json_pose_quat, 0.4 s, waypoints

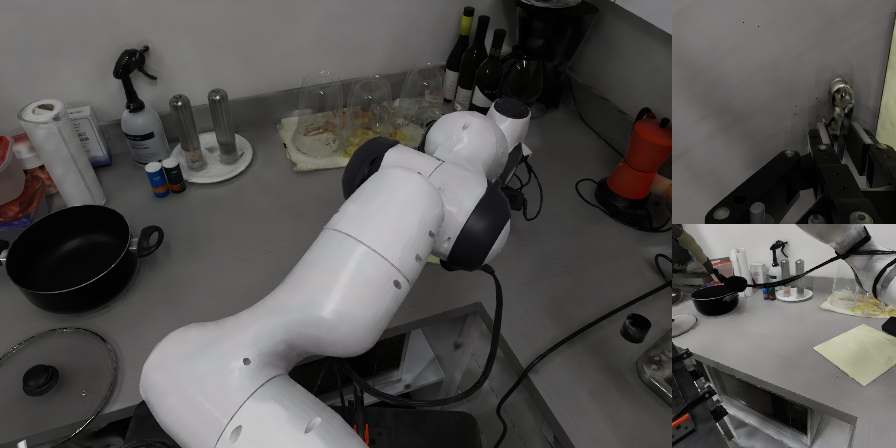R 699 -405 18, 18 -3 -98, 21 98 1, 19. Camera -176 -84 874, 69 2 -73, 3 -100 0
{"arm": {"position": [0.699, -0.405, 0.018], "rotation": [0.092, 0.105, 0.990, -0.007], "gripper": 0.019}}

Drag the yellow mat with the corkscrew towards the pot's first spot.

{"arm": {"position": [0.698, -0.406, 0.021], "rotation": [0.093, 0.104, 0.990, -0.007], "gripper": 0.004}}
